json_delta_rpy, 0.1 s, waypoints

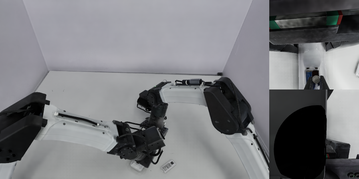R 241 -65 15, -42 19 -89, 50 86 -5, 50. L 189 -40 43, 43 -26 -87, -53 -85 -1, 9. Camera -165 1 671, 76 0 -66, 1 -100 2

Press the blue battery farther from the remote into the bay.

{"right": {"position": {"x": -0.3, "y": -0.7, "z": 0.1}, "rotation": {"roll": 0.6, "pitch": -0.3, "yaw": 0.4}, "grip": 0.42}, "left": {"position": {"x": -9.4, "y": 7.7, "z": -3.8}, "rotation": {"roll": 0.1, "pitch": 0.7, "yaw": -0.2}, "grip": 0.01}}
